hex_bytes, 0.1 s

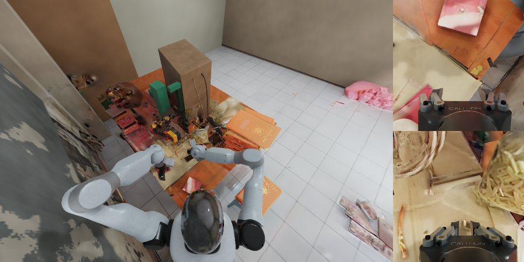R -85 1101 661, -23 81 55, 92 0 38, 21. L -241 988 393, 1 100 0, -20 0 -98, 69. Camera 1111, -3 79 62, 100 3 0

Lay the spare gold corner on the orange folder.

800800800800800800D508008008008008008004EB
